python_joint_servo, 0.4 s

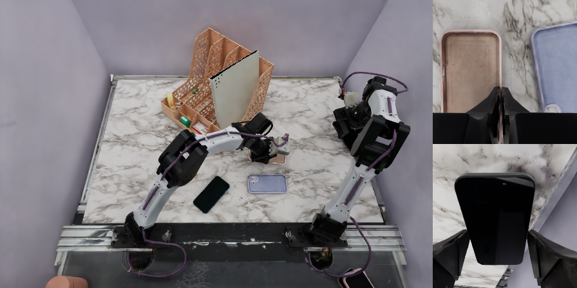R joints -25 127 109 -63 -6 -41, 397 -497 72, 18 4 -98, 28 -96 1, 72. L joints -51 132 100 -24 33 39, 286 -159 36, -13 -70 -70, -98 18 0, 1. Camera -168 52 958, 50 -1 -87, 0 -100 1
right.servo_j([-0.440, 2.219, 1.909, -1.108, -0.109, -0.720])
right.gripper.move(0.072)
left.servo_j([-0.888, 2.312, 1.746, -0.418, 0.572, 0.679])
left.gripper.move(0.001)

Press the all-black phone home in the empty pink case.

right.gripper.move(0.057)
left.servo_j([-0.888, 2.317, 1.728, -0.382, 0.571, 0.680])
left.gripper.move(0.026)
